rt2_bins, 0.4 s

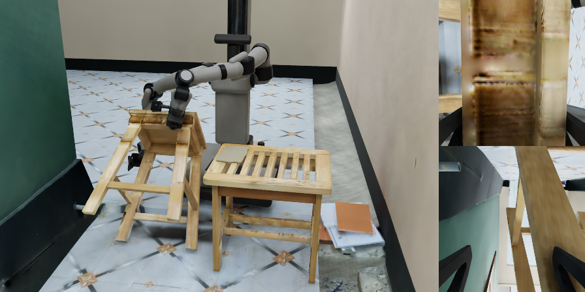R 263 -423 -334, 97 5 -25, -6 100 -2, 75. L 356 -182 -37, -63 -39 -67, -72 -5 70, 75. Camera 2079 452 510, -91 -23 -34, -24 97 0

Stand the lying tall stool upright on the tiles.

0 125 147 129 127 121 127 40 129 128 128 128 126 127 165
